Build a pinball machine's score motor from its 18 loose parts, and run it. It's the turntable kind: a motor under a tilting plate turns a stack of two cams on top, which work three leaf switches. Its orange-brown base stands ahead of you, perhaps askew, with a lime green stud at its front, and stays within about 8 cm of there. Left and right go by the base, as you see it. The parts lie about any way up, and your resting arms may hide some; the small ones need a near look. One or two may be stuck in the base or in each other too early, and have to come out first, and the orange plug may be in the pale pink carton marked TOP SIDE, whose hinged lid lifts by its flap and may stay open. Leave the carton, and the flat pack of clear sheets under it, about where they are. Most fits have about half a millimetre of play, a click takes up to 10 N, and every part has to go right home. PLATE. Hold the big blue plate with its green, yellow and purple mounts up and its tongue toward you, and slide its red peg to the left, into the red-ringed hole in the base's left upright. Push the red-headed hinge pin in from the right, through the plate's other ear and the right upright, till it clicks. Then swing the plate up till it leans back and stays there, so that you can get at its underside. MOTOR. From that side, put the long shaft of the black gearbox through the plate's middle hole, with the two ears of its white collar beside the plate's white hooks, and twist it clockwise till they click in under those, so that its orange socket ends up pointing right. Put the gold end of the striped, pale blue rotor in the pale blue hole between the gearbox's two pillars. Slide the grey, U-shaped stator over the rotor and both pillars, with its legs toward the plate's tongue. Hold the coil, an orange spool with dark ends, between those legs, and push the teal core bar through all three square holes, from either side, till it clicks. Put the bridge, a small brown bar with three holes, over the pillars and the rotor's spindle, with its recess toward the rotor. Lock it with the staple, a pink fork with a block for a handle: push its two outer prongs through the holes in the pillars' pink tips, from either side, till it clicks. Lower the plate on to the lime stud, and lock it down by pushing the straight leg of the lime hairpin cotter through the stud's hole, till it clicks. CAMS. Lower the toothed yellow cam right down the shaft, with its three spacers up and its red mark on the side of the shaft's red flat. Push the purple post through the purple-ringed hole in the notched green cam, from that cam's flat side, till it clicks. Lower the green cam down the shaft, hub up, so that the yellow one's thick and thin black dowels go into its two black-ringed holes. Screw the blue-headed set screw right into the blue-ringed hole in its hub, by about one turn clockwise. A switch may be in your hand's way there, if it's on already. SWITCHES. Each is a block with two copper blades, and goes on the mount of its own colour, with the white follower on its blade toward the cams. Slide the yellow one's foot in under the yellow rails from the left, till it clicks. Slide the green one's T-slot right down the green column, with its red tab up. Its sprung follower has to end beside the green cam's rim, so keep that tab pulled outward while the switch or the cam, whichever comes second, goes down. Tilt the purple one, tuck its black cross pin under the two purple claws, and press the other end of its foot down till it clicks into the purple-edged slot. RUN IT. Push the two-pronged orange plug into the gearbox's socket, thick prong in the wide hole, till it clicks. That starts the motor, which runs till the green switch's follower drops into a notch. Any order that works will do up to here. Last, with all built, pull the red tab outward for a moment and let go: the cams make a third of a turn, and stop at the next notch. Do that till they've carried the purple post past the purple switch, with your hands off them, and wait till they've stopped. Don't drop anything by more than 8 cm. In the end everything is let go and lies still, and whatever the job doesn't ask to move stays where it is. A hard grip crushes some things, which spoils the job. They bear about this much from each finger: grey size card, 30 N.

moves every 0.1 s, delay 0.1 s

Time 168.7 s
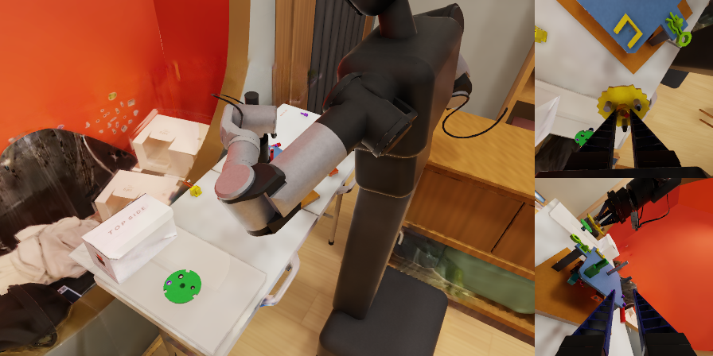C543 R532695500409497458481414547033e647652519 L494698437503600505598498482024e492628373

L514474560500517501490
L514475560498518502490e477487575
L512476560497519504490e482476577
L510479558497518505490
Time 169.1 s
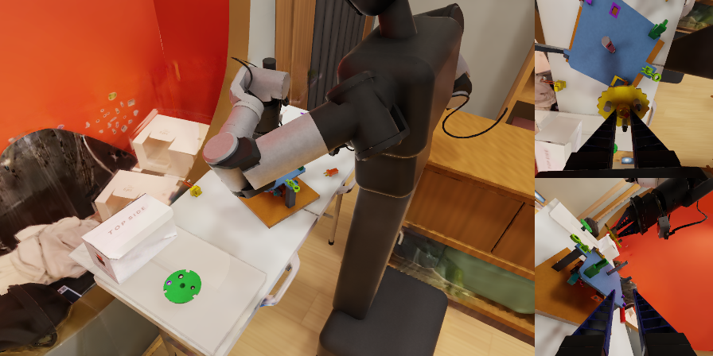C543 R532695500409497458481414547033e647652519 L501688462503600503591499458024e484629401

L511483555497516504490
L509492544497512502490
L507498535498508501490e505478537
L503505519499504501490e500479519
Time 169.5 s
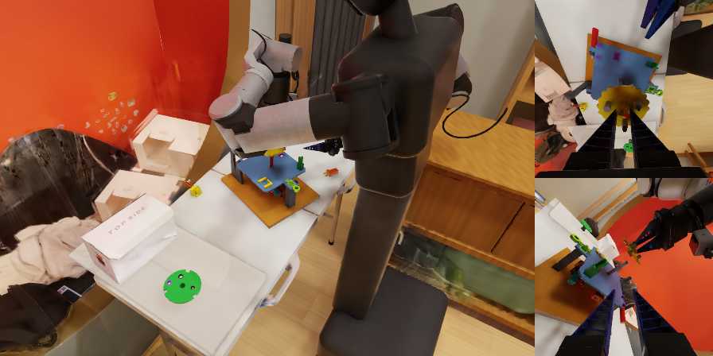C543 R532695500409497458481414547033e647652519 L506683482499600500580500440024e485623426

L499507509
L500506501
Le499496501
Le499495500
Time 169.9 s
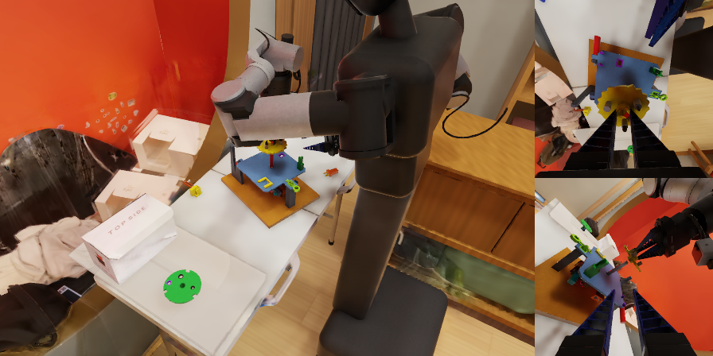C543 R532695500409497458481414547033e647652519 L506685486498600499578501438024e485619430

hold
hold
hold
L499503500
L499505500
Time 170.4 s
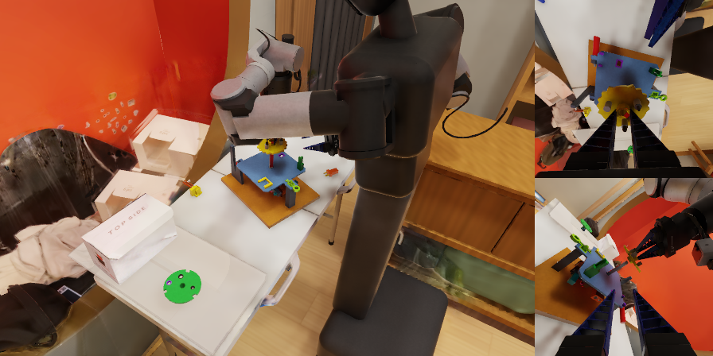C543 R532695500409497458481414547033e647652519 L506685486498600499578501438024e485618430

L500506500e497489500
L500507500e497486500
L497506500
L499507499
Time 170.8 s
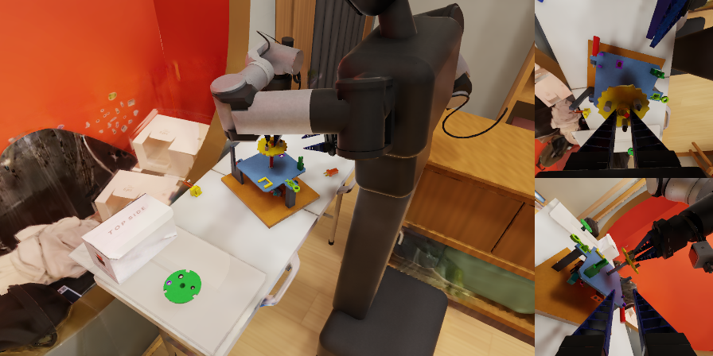C543 R532695500409497458481414547033e647652519 L506687486498600499578501438024e484615430

L500504500
L500503499e499492501
L500501500e499492501
hold
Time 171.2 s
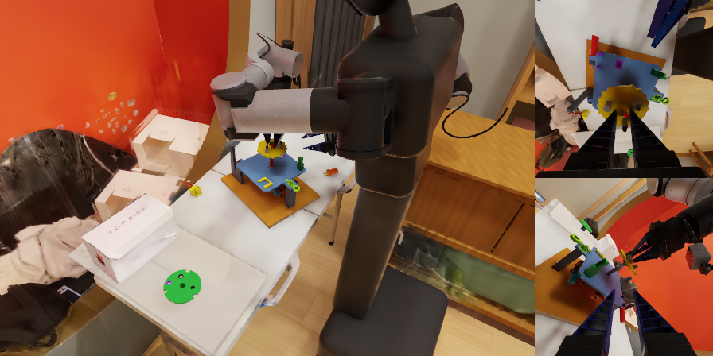C543 R532695500409497458481414547033e647652519 L506689486498600499578501438024e484614430

hold
hold
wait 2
L501507500
L501514500
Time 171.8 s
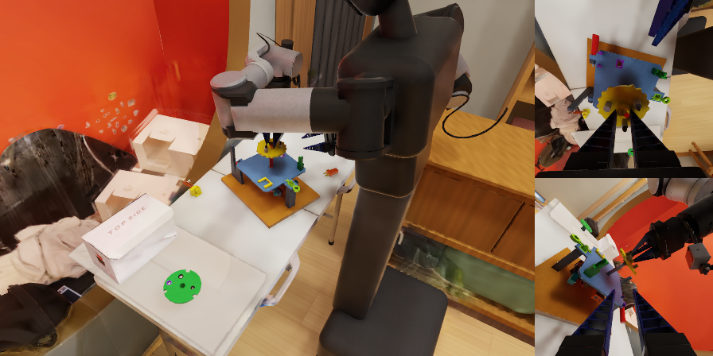C543 R532695500409497458481414547033e647652519 L506689486498600499578501438024e484614430

L500518499
L500518499
L500518500
L500517500
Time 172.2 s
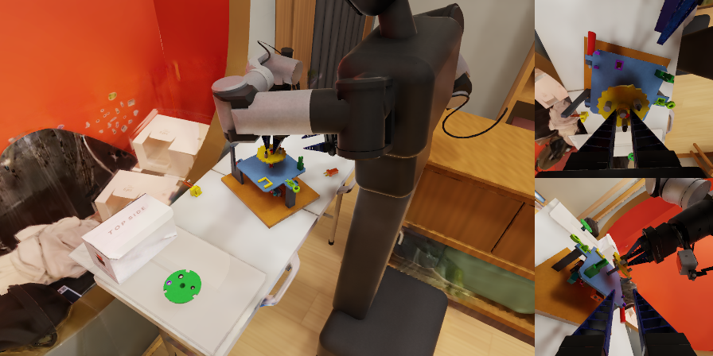C543 R532695500409497458481414547033e647652519 L506695486498600499578501438024e484617430

L500510499
L500509499
L501511500
L501511500
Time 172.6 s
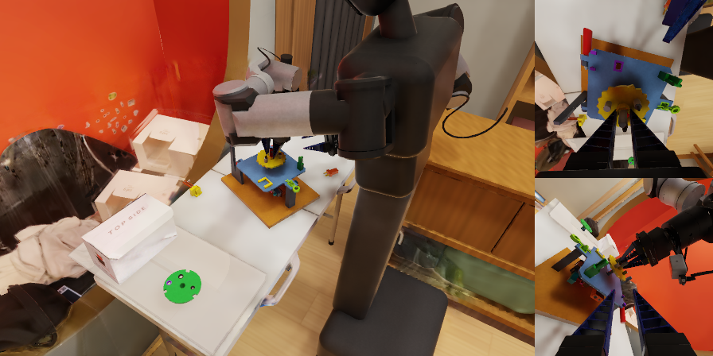C543 R532695500409497458481414547033e647652519 L506700486498600499578501438024e485619430

L500506500
L500505500
L500507500
L500508500
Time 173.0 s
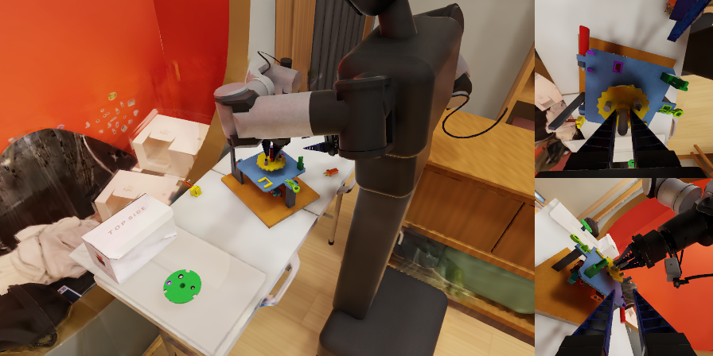C543 R532695500409497458481414547033e647652519 L506703486498600499578501438024e485620430

L500507500
L500507500
L500505500
L501502500
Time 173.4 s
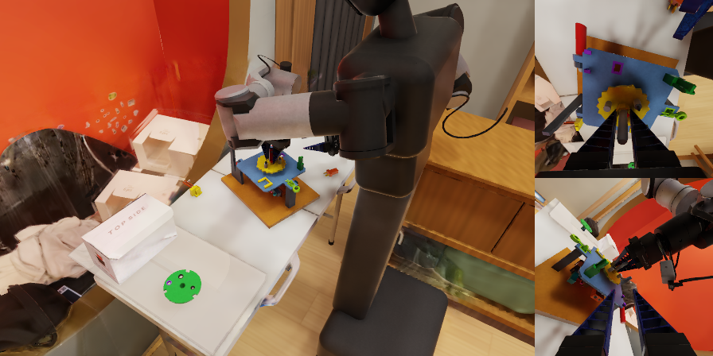C543 R532695500409497458481414547033e647652519 L506705486498600499578501438024e486622430

hold
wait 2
L500501500500499500514
L500501500500499500512
L500501500500500500510
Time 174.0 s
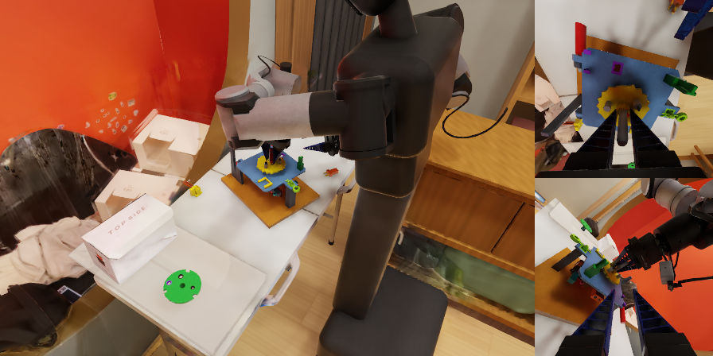C543 R532695500409497458481414547033e647652519 L506705486498600499579501438030e486622430

hold
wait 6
R504502505508494498500 L500493500
R508503511516488497500 L501486500
R513503520528481496500 L500472501
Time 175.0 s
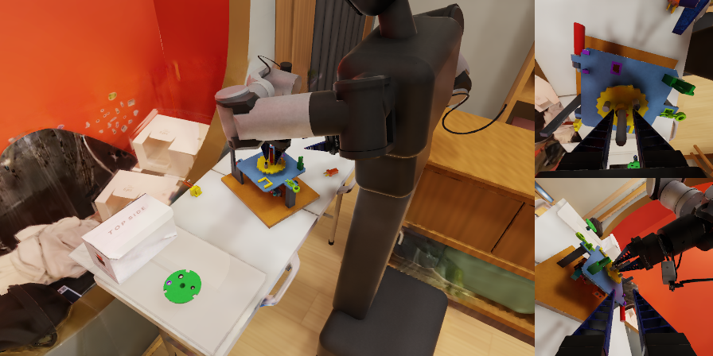C543 R534696502412503453476411539033e646649525 L506704486498600499578501438035e485621430

R516505527535476496500 L499464501
R516505532538473498500 L493463494504493501500
R515507533538473500500 L488465486506487502500
R516508534537472502500 L478476468511474504500
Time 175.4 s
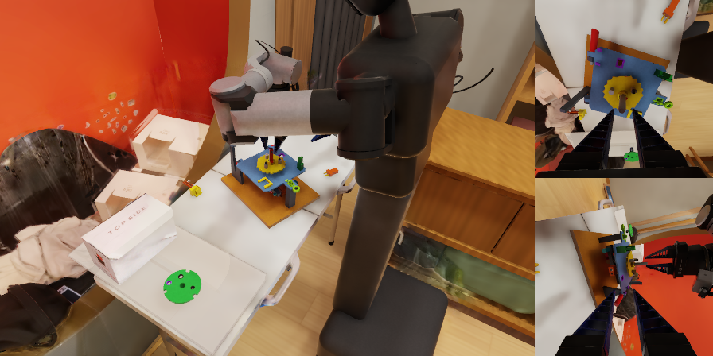C543 R540699513433536435468407481033e642634546 L505691484498600502583503444035e483615425

R516509535536471503500 L471487456515462505500
R514511538536471504500 L470499448515459504500
R513512539535471504500 L472504450515459503500
R512512539534470505500 L474511449513457502500
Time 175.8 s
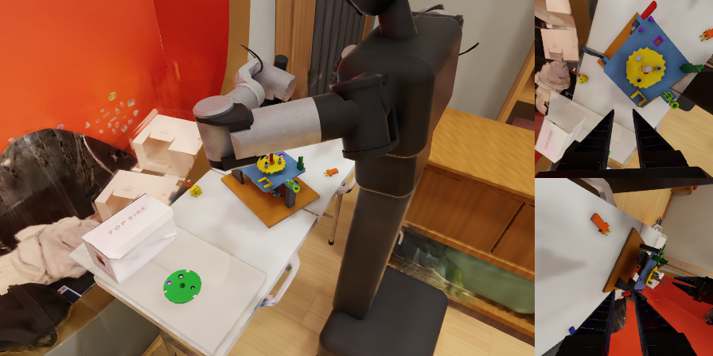C543 R547703529457569441492432427033e634621558 L492687467485597518599516498035e479612398

R512512539533468505500 L474516449512456502500
R511513539532468505500 L475521451510457502500
R509513539531467505500 L476524451509456502500
R509513539530466504500 L477527452508455503500e519517470
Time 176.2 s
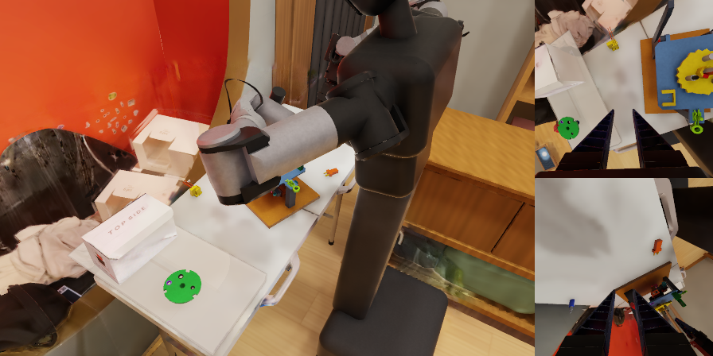C543 R552709546474590465536476410033e629614562 L479694448468593520577514562035e486612375

R508513539530466504500 L478530452506455504500e518523478
R507514538530466503500 L478533454505455505500
R506514536530466502500 L478534455504455506500
R504514535529466501500 L479535456502455508500
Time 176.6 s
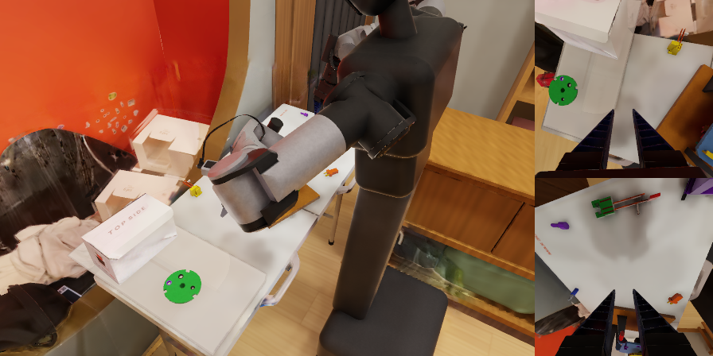C543 R555715564479598498577516438033e628612563 L469707429453588502521509597035e492621368

R504515533529466500500 L480535458500455510500
R501515531529466499500 L482534461498455512500e515548520
R502517527529466498500 L482533462495455513500e515548528
R501517526530467498500 L484532465493457515500
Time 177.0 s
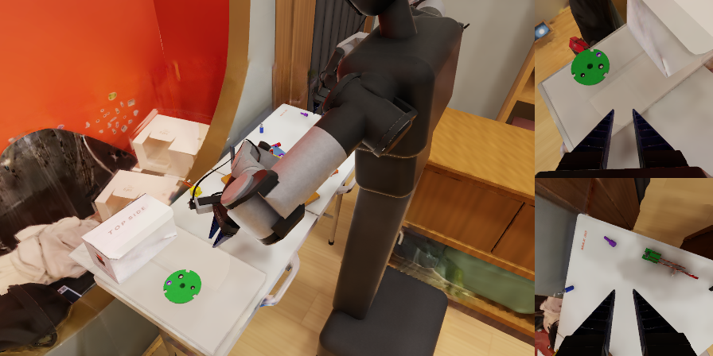C543 R555720580471591530595532495033e628615562 L460721413449580469455506589035e497638374

R502518524530468497500 L484529466490458517500
R501517522530470497500 L486522473492472513500
R500516521530471497500 L487516477493485508500
R499518518525475497500 L490510484495494505500
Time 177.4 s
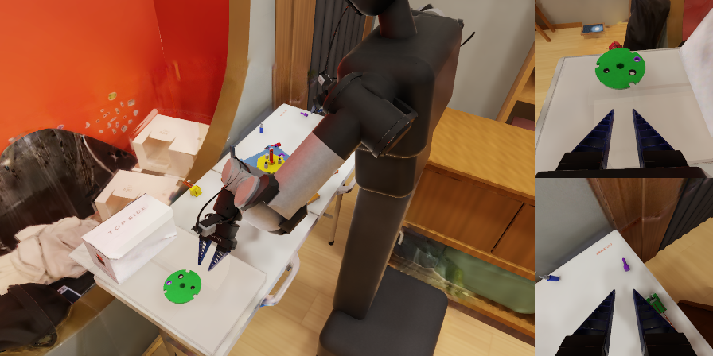C543 R553724592453572551583518552033e631624558 L455732400457566438418501557035e502651389

R498518518522480498500e508533479 L493505491497498503500
R496514516513490499500e502526484 L496501496
R498513512503498499500 L498499500
R496505508 L499499502
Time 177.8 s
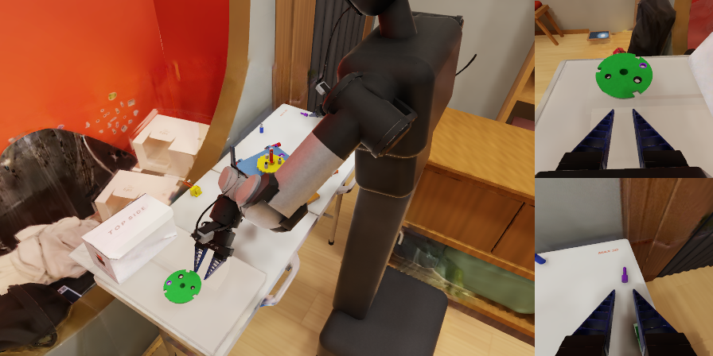C543 R551731599442560555569500573033e633635552 L453735396458561433416501554035e502653392

R498501502 L498499501
L498499501
L498499501
hold
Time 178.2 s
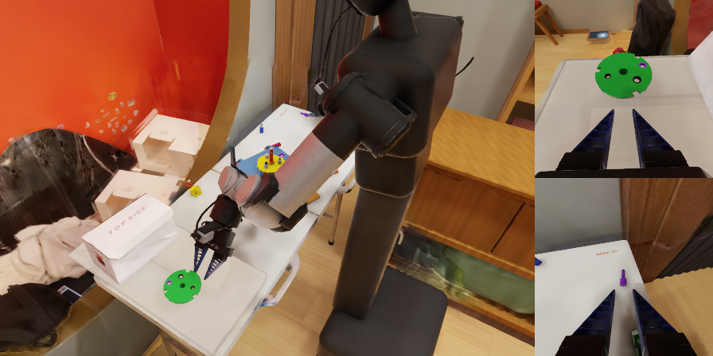C543 R551731600441559555568500573033e632636552 L453735396457562434416501554035e502653392

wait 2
L496500494497500502500
L492500488493500505500
R497504503500501500500 L489501480488500507500
R494507506500502500500 L485502476485500509500
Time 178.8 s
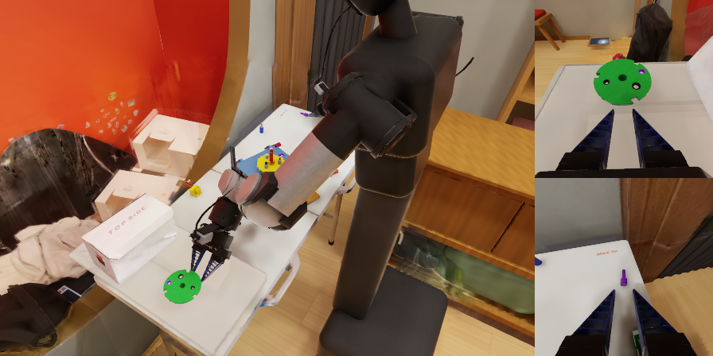C543 R550731600441559555569500573033e632637552 L450734393454554430416500554035e503654395

R491508508 L486501476486500508500
R491510508 L488500478489500506500
R494508507 L492499484493500504500
R496505505 L495499490496500502500
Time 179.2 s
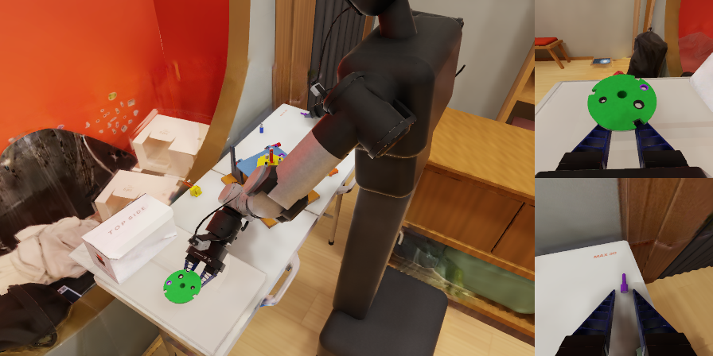C543 R547735603442559556570500572033e628640551 L445735385449537422416500555035e506657404

R498503503 L497500495
R499502500 L499500498
R500501500500500500466 L500500500500500500464
R500501500500500500466 L500500500500500500464
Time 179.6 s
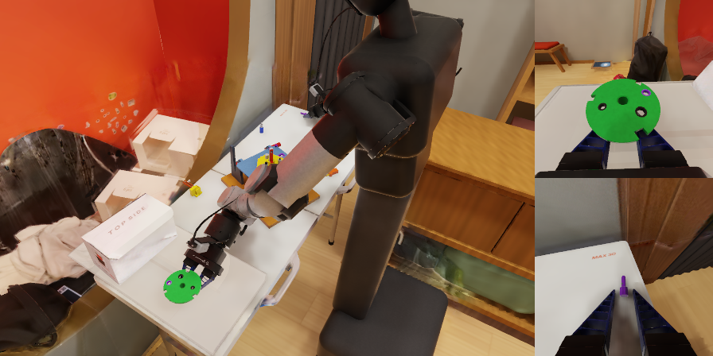C543 R546735604442559556570500572027e626641551 L443735383449535421416501555029e506658406

R501501500500500500480 L500500500500500500477
R501500500500500500487 L500500500500500500477
R501500500500500500487 L500500500500500500477
R501500500500500500487
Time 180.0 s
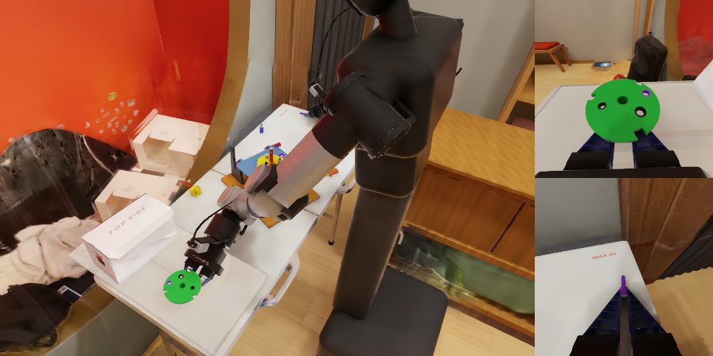C543 R546736604442559556570500572013e627640551 L443735383449535421416501555024e506657405

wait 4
R500491499 L500491500
R500482499 L500482500
R492467484496499504490 L502476503512492497490
R485458466491498508490 L505474508525486493490
R480457454488497511490 L501471515531483494490
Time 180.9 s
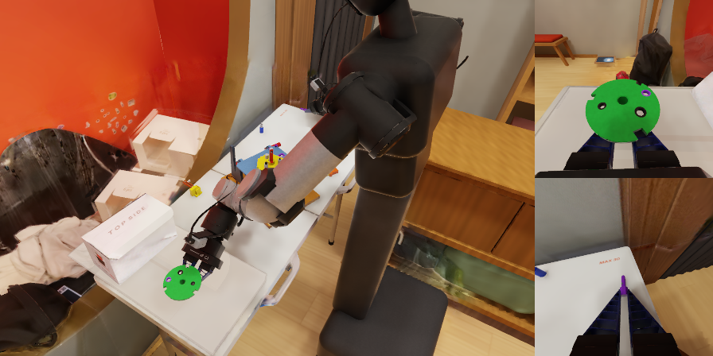C543 R545726600440559554570506572013e630634554 L444727383457545422412497548024e502652395

R478460450487497511490 L505476519532481494490
R478465447488497510490 L504476522532478494490
R476465447489496510490 L503474523531477494490
R477468445488496509490 L502471527530475494490
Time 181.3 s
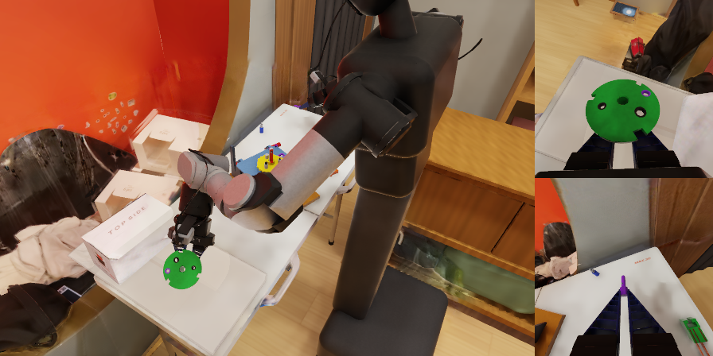C543 R536711579429558540564529571013e635625556 L447718391484580443402492517024e496641381

R477469446489497509490 L503470528529473494490e492477484
R476471444489497508490 L503469531529472493490e493477486
R475473443489496508490 L500467533528472493490
R473473442490496508490 L502468538528470492490
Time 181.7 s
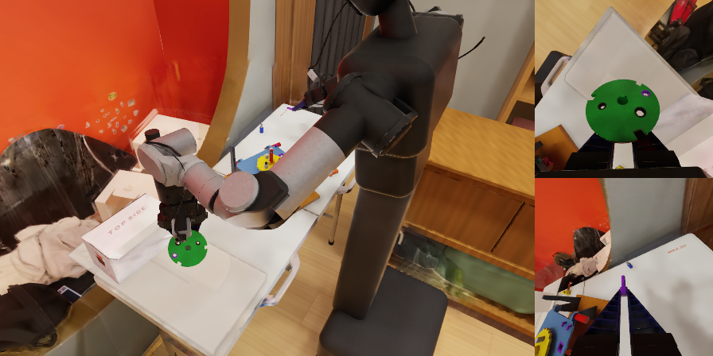C543 R527699557421554528556548567013e636625556 L449706405509598481403505476024e494634375

R474475441489496507490 L503469538528469491490
R473476440489495507490 L505469542528469490490e506495486
R473477442490495507490 L504469544528469489490e510497482
R473479441489495507490 L503469542526470488490
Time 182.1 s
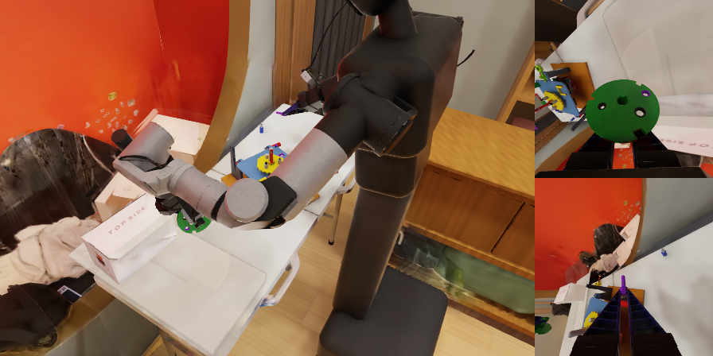C543 R516689533414549515547563562013e631633554 L451692423521593530425535443024e496633371

R473480441489495507490 L505470545527470487490
R473483440489495506490 L506471548528471487490
R472484440489494506490 L506473547528471487490
R471485441489494506490 L506476547528473487490e540536500
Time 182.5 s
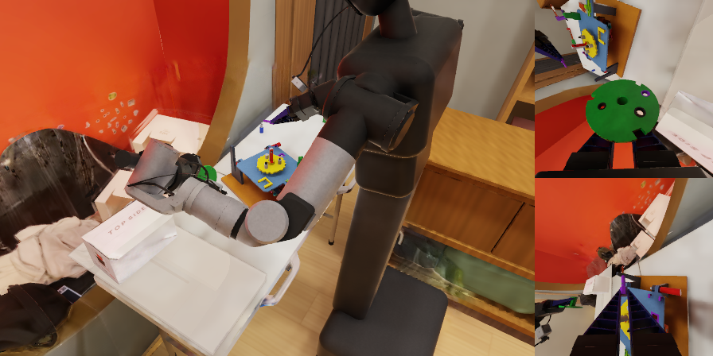C543 R505682509409542502536576553013e621646548 L453680443514569571463570439024e505642368

R471488442489494505490 L507477547529474487490e545539507
R470490442489493505490 L507483539526479488490
R469492441488492505490 L507488533523483490490
R468497442487492505490 L504492522516488493490
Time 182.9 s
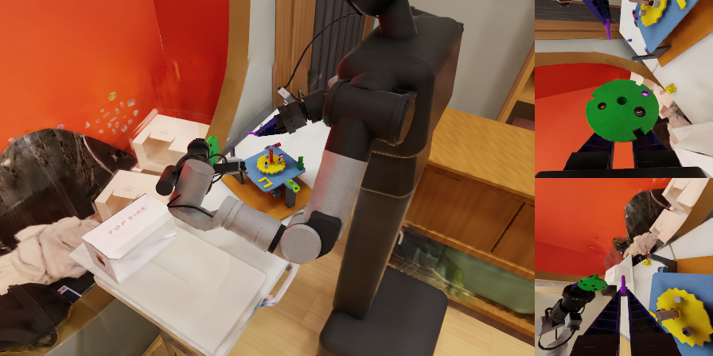C543 R492677485407534487525587542013e608657538 L455672462494535594497594465024e521656372

R467499443487491505490 L504496515511492496490
R470503459491493503490 L501498507505496499490
R474504473494495502490 L502500502
R481504487497497501490
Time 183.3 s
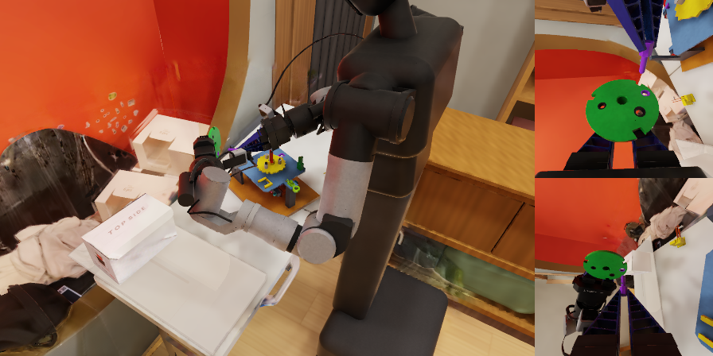C543 R480676465407524472516594529013e596662529 L456670468487522597505597478024e530662377

R487502496
R493501500e496501496
R497499500e500502496
hold
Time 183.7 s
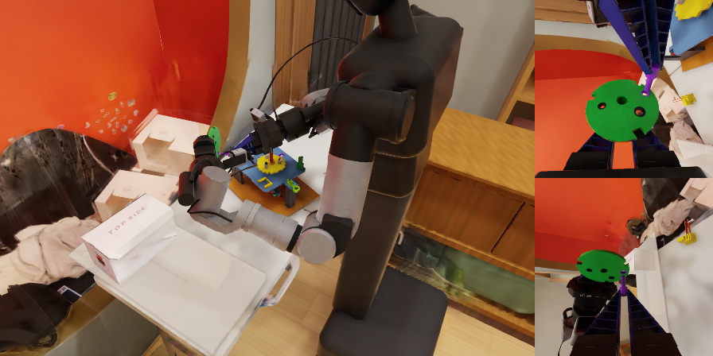C543 R475677463408523469515595528013e592662527 L456670468487522597505597478024e530662377

hold
hold
R498500501
R497500502
R495499501
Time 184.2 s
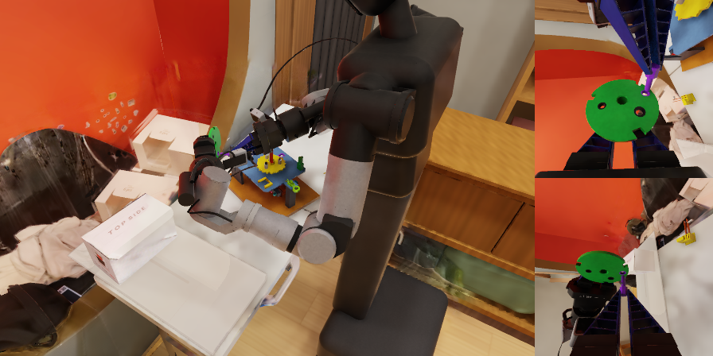C543 R475677463408523470515595528013e592662527 L456670468486522597504597478024e530662376

R494500501
R494500501
R494500501
R496499500
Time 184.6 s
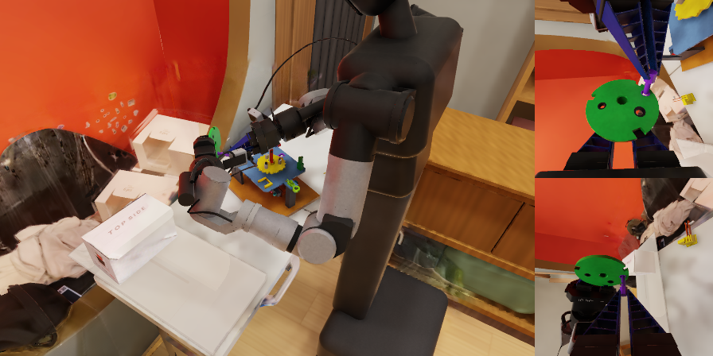C543 R473678464408523469515595528013e591662527 L456670468486522597504597478024e530662376

hold
hold
hold
R496500501
R493501501
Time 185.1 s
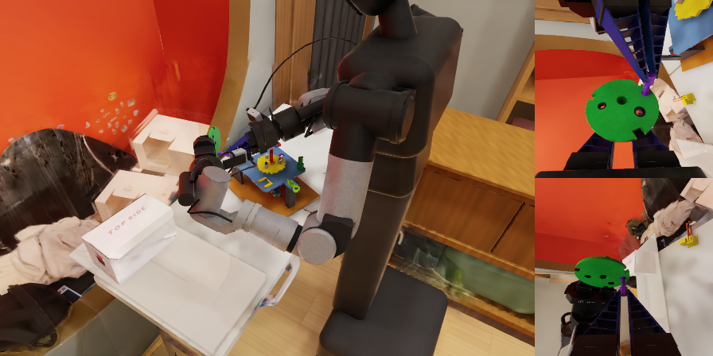C543 R472677464408523469515595528013e590662527 L456670468486522597504597478024e530662376

R495500501
R495500501
R494500501
R494500501
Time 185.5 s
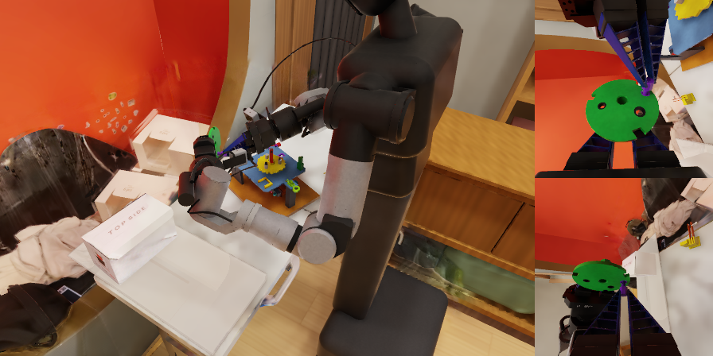C543 R470678464408523469515595528013e588661527 L456670468486522597504597478024e530662376

R494500501
R493501502
R493501503 L502501501
R496500502
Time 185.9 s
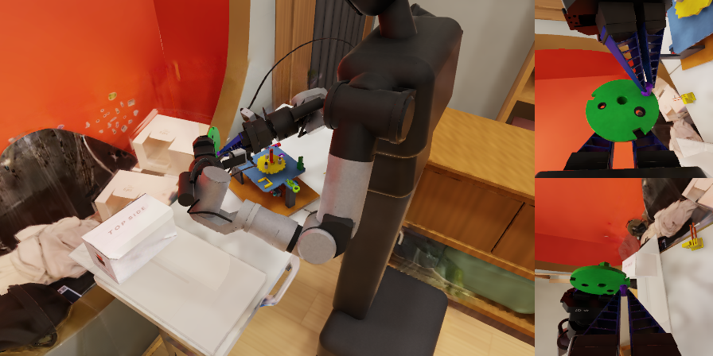C543 R467678464408523469515595528013e586661527 L456670467486522596504597478024e530662376

hold
hold
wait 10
R499500501499500500514
R499500501499500500513
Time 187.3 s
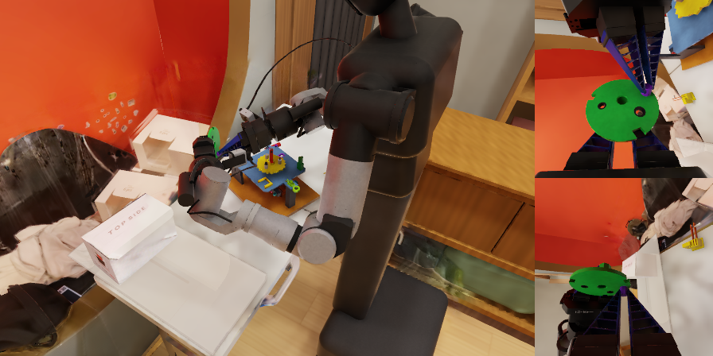C543 R467678464408523469515595528014e585660527 L456670467486522596504597478024e530662376

R500500501500500500510
R500499501
hold
hold
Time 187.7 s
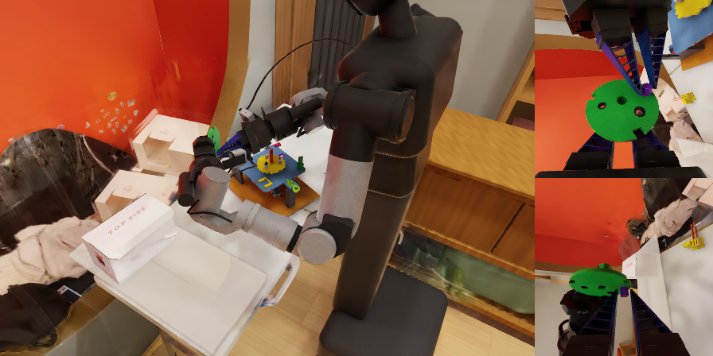C543 R467678464408523469515595527024e585660527 L456670467486522596504597478024e530662376

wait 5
R506498502
R512497504
R516494506506495499500
R517491507512490497500 L497499499
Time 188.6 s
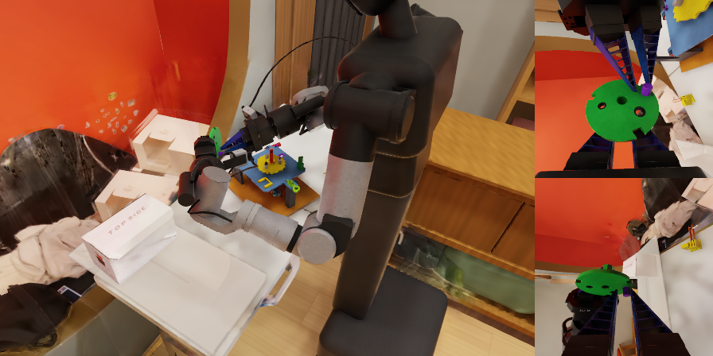C543 R469677466408524468515595529025e585657531 L457670468487523597504597478024e529662376

R511489506518482494524 L495500500497503506490
R506492503520476490524 L492502501493507512490
R499494503518477491513 L488503501489513523490
R496499500513479492500 L485505499486519532490
